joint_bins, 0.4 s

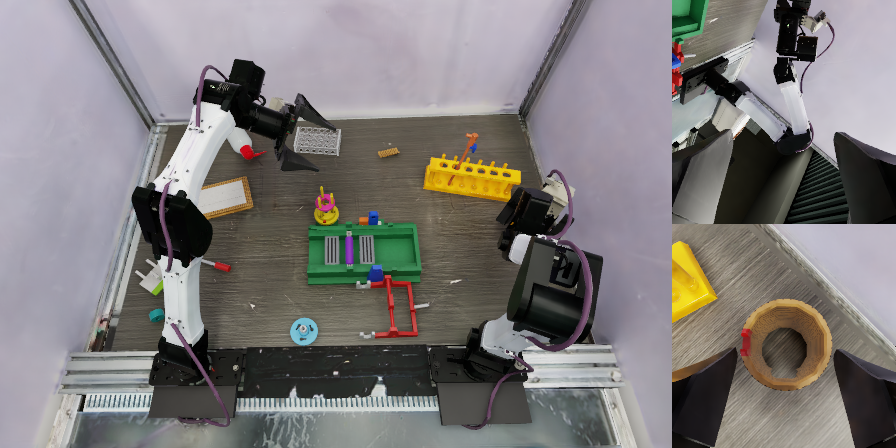R joints -22 86 31 21 19 11, 324 -486 62, 61 -59 -53, -69 -73 2, 84. L joints -17 124 130 -70 59 -60, 382 19 304, -4 -89 -46, 49 -42 76, 87. Camera -171 -29 950, 50 2 -87, -1 -100 -3

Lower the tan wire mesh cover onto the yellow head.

128 128 129 127 128 128 246 128 128 128 128 128 128 255
